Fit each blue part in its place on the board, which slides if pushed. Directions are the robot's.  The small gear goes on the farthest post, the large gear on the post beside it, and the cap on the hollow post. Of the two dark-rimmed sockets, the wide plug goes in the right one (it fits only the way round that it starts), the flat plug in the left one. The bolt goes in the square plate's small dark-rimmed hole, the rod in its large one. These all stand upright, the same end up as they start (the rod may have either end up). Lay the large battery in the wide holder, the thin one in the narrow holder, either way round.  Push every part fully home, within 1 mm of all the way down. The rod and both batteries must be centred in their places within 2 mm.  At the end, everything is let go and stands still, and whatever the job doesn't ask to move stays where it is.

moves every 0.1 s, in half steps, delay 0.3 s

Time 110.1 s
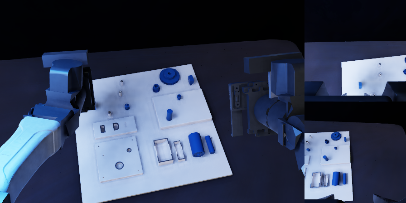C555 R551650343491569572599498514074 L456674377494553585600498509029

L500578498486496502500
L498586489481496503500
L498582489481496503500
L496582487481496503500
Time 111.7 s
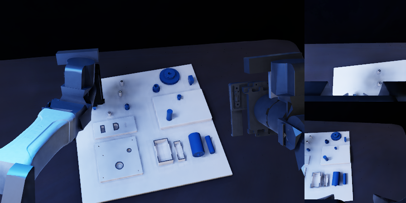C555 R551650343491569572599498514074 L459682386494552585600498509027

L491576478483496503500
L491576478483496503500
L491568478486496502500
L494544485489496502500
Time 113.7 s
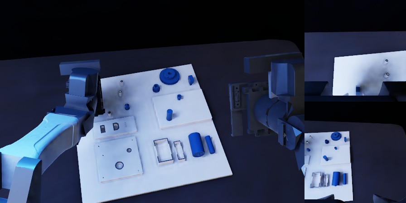C555 R551650343491569572599498514074 L458693383491558581599500511027

hold
hold
L500496500
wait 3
L501506508
L502514514502500498500
L503516517
L503528519
L501538516
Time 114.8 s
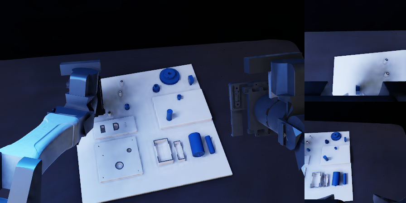C555 R551650343491569572599498514074 L458692383491558581599501511027

L501548516
L501552516498498500500
L501542516
L501538516
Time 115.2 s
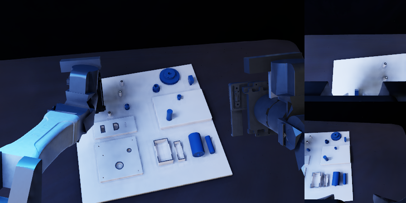C555 R551650343491569572599498514074 L458691385491557582599500511027

L501536516
L501534516
L502534514
L500530512
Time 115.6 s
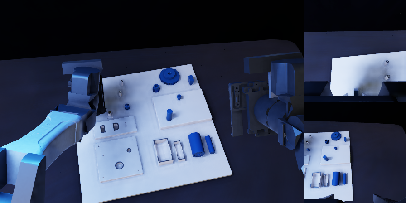C555 R551650343491569572599498514074 L459695385491558581599500511027

L500526512
L500526512
L501524508
L499516504
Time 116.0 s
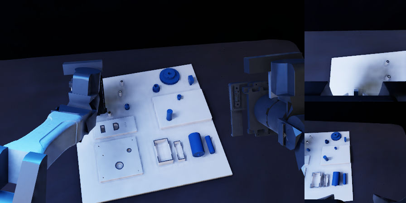C555 R551650343491569572599498514074 L459696386491558581599500511027

L500504502
hold
hold
hold
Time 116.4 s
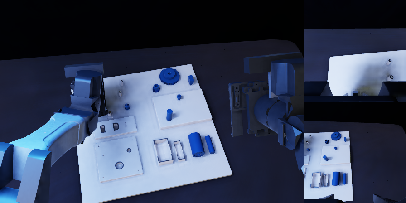C555 R551650343491569572599498514074 L459699387490558581599500512027

hold
hold
L498500498500500500472
L498500498500500500472
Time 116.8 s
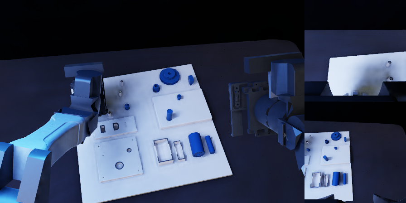C555 R551650343491569572599498514074 L459699387490557581599500512027

L498500498500500500485
L500500498500500500493
L498500498500500500493
L500500498500500500493
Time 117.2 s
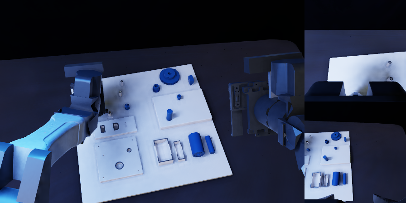C555 R551650343491569572599498514074 L459699387490557581599500512007

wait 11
L501452504504500499493
L502404511511500498493
L513398484504496501493
L523394457499492506493
L530406442495490507493
L532440424486490510493
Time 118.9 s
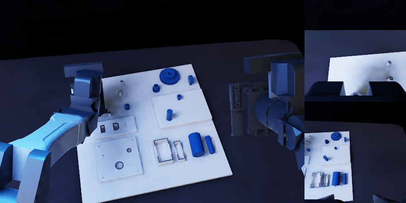C555 R551650343491569572599498514074 L459697387490557581599500512007

L522478410476486512493
L509504404471484516493
L499514419473486514493
L489524440478490513493
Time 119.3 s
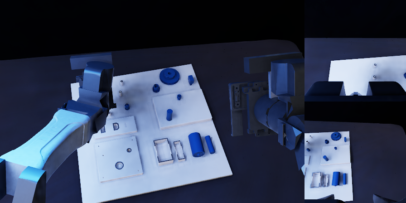C555 R551650343491569572599498514074 L466683381487556582599502515007

L482524461485492508493
L482524471487492506493
L488524476489494504493
L493522481489496504493
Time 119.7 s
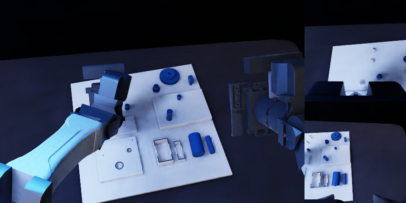C555 R551650343491569572599498514074 L469687371480563575598509519007

L495526483489498504493
L497526483489500504493
L495532483489500504493
L494538485489500504493
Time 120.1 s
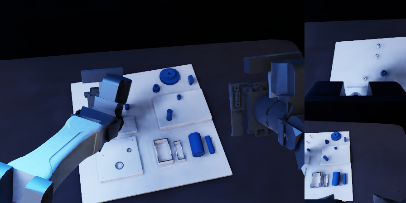C555 R551650343491569572599498514074 L468689369477564573597511521007

L494538487491500505493
L497534491491500503493
L497530493493500503493
L498526498
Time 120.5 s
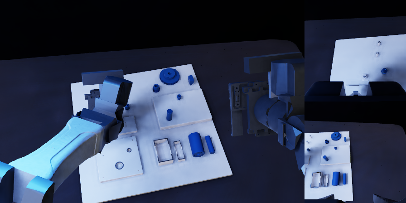C555 R551650343491569572599498514074 L468690368477565572597512521007

L498526498
L500524498
L500524498
L500522498
L500514500
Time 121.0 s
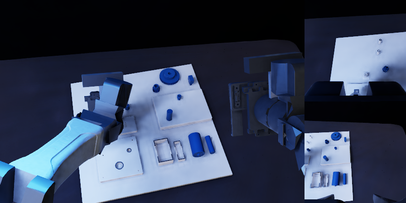C555 R551650343491569572599498514074 L467691368476566572597512521007

hold
hold
L500496502
L500496502
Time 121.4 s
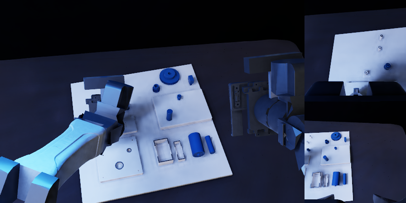C555 R551650343491568572599498514074 L467695367476567570597514521007

L500496502
L500496502
L500496502
L500496502
hold
L500496502
L498500502
L493506503500498500493
L491508503
L491510503
L492514501
L494516501
L494520499
L492522497
L490520496
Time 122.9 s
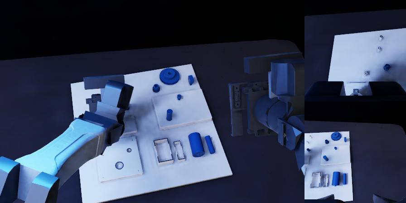C555 R551650343491568572599498514074 L467695368476567571597513521007

L491518494
L491518494
L491518494
L491518492
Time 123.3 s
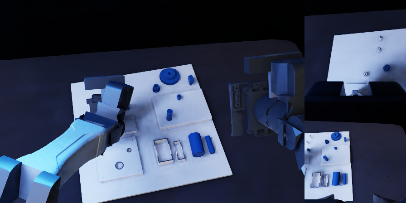C555 R551650343491568572599498514074 L467695368476566571597513521007

L493516493
L495510495
L496506497
L494506497
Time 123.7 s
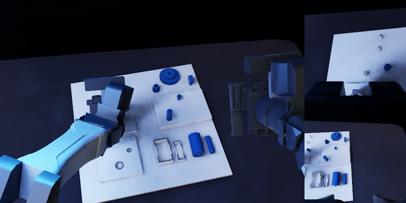C555 R551650343491568572599498514074 L467696368476567571597513521007

L496506497
L496506497
L496506497
L496506497
L496506497
L496506497
L496506497
L496506497
L494506499
L492508501
L494504499
L496504501
L496504501
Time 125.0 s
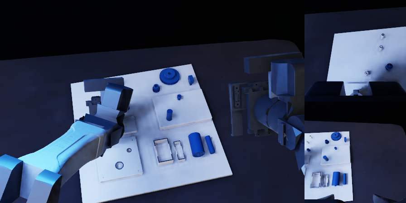C555 R551650343491568572599498514074 L467697368475566571597513521007

L495504503
L495506503
L495506503
L495506503
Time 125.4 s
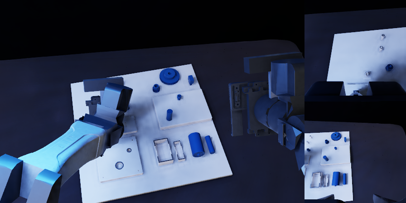C555 R551650343491568572599498514074 L467697368475566571597513521007

L495506503
L496498501
L496492501
L496494501
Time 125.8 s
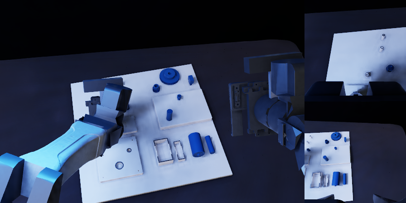C555 R551650343491568572599498514074 L466699369476566571597513522007

L496494501
L496494501
L496494501
L496494501
L496494501
L496494501
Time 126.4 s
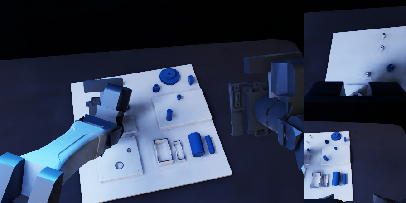C555 R551650343491568572599498514074 L466699369476567570597513521007

L496494501
L496494501
L496494501
L498494502
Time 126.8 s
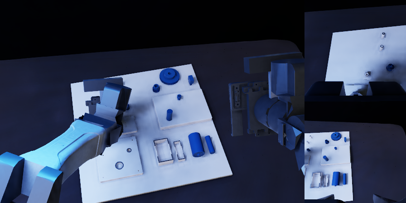C555 R551650343491568572599498514074 L466699369476568570597513521007

L500496498507498495493
L503500492512498490493
L503500492512498490493
L503500492516498486493
L501500492517498482493
L501500492515498480493
L503500492511498480493
L503502492507498483493
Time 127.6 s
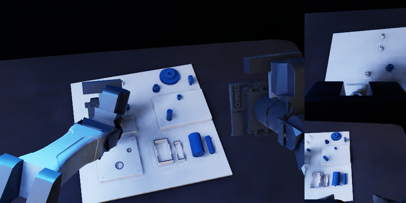C555 R551650343491568572599498514074 L466699369478565573597510521007

L503502492504498486493
L503502492504498488493
L503502492504498488493
L503502492504498488493
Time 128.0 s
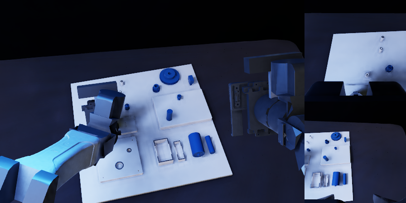C555 R551650343491568572599498514074 L466699368480563575598505521007

L503502492504498488493
L503502492504498490493
L503502492504498490493
L503502492504498490493
L503502492504500490493
L503502492
L505502495
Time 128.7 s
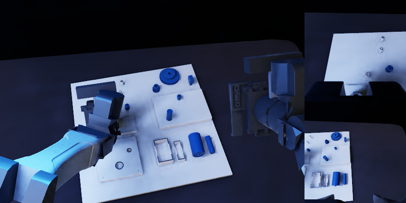C555 R551650343491568572599498514074 L466699368481562576598503522007

L505502495
L505502495
L505502495
R482506513504496501500 L503498496
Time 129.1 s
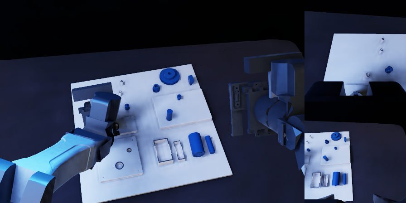C555 R551650343491568572599498514074 L466699368483561577597499523007

R465510529506494501500 L500494500
R443522541508490503491 L500494500498502502516
R429536549506490503491 L500494500496500501516
R429548553504490503500 L500494500498500502515
R429554551502492502496 L508458513506502499500
R431556550502494502493 L509432518511502498500
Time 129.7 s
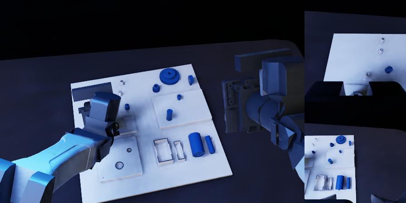C555 R547649345487566574598498518066 L466699368483562577597499523007

R429556549502494502500 L512406524515502496500
R447546538 L516402529517502497500
R447542540504496503494 L515384533521502495500
R442540543504496503494 L515372533523502496500
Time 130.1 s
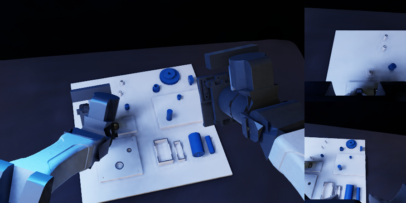C555 R533655354479564574596499528059 L465700366482564574597500523023

R431542550505494505500 L515362533523502494500
R443536541504496503500 L517374535523502494500
R440528545505494505493 L505386517519502495500
R435522550507494505493 L495398495513504496500
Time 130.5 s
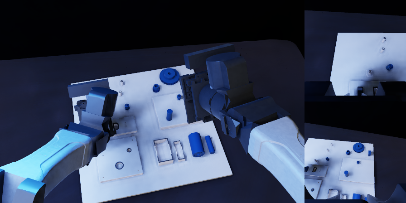C555 R524661359475563574594499533052 L464693365482565574597500523023

R424526557509492506500 L485404477509504497500
R436526544505494505500 L491416482509506495500
R437530541505492505494 L487430470505508497500
R434530544505492505494 L480444458500510498500
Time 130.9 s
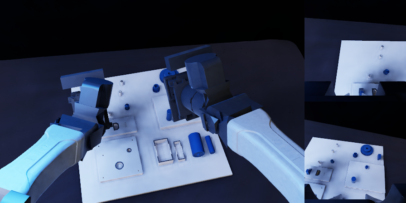C555 R516666364471562573593499538045 L462684365482564575597499524023

R421532550507490505500 L472448445496510499500
R433530540505490505500 L482448461500510500500
R432532536503490505493 L483438467504512499500
R431532540503488505493 L483436465502512498500
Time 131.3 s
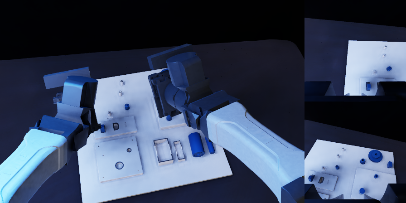C555 R507671370467561572591499542040 L457677358482566573597499525023

R417536548505486505500 L475434453500512498500
R432534536504486503500 L483440467504512499500
R430530535505486505495 L482440463504512499500
R426522543509486506495 L480440458500514498500
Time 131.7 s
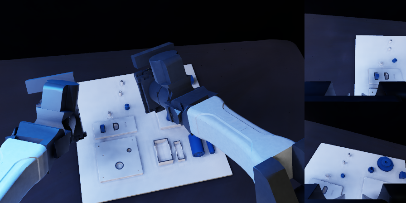C555 R497676376464559572589499545033 L451673349483569570597499524023

R416516557513484508500 L472436449498514500500
R433516540509486506500 L483442467502512500500
R460536512500488500500 L487434470508512499500
R483552491493492495500 L490426472510514500500
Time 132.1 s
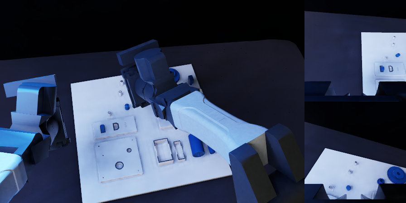C555 R488679383460556572587500549027 L444667341485572568597499523023

R490564488489492494500 L483418469512514500500
R492568487489492492500 L487422478512512500500
R492572485487492492500 L496450487506512501500
R495568483487494492500 L502476498502512500500
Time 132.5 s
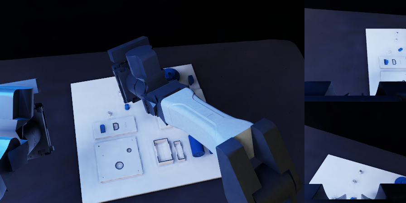C555 R483680386457554572586500551028 L439662334486574566598499522023

R495568481487494492500 L503486505500512500500
R495566481487494492500 L503488509502510500500
R497566479487494492500 L504490511502510502500
R497564479487494492500 L506494513502508502500
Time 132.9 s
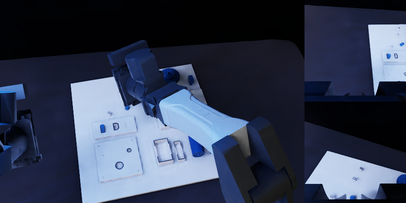C555 R483684386457556571586500552028 L436660328487576563598499520023

R497562479487494492500 L506494515502508502500
R497566479487494492500 L507492519504508501500
R497572479489494492500 L507492521504508501500
R497572479489494494500 L506490523506508501500
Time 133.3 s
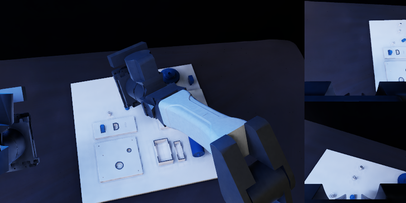C555 R483685386458557571586500552028 L435661326488578561598500520023

R497570479489494494500 L508488524506508501500
R495564481491494494500 L508486524508508501500
R495558483491494494500 L508486524508506501500
R495554483491494494500 L508484524508506501500
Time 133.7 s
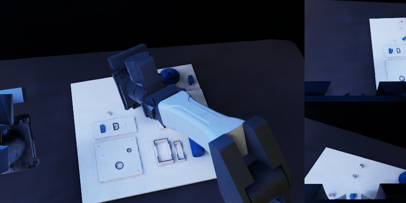C555 R483687386458558570586500552028 L435661326488579560598500519023

R495554481491494494500 L506482523508504501500
R495554481491494494500 L507480521510504500500
R495548483493494495500 L505478519510502500500
R496534487494494497500 L504482515508502499500
